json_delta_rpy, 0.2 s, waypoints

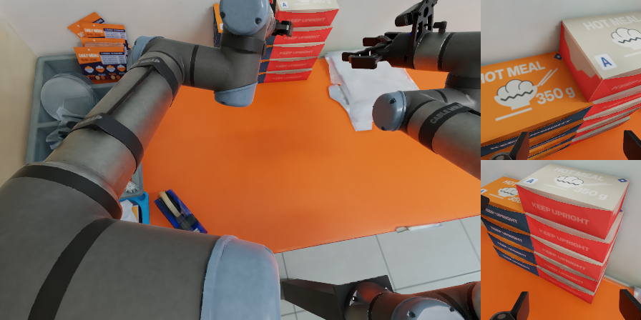R 652 -348 279, 69 40 -61, 50 -87 0, 86. L 738 -122 282, 63 -36 -69, -39 -91 13, 87. Camera 187 83 770, 36 -15 -92, -17 -98 9

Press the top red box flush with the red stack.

{"right": {"position": {"x": -0.9, "y": -0.1, "z": 0.4}, "rotation": {"roll": 0.0, "pitch": -0.2, "yaw": 0.0}, "grip": 0.99}, "left": {"position": {"x": 11.3, "y": -22.3, "z": -5.0}, "rotation": {"roll": 0.0, "pitch": 0.3, "yaw": 0.0}}}
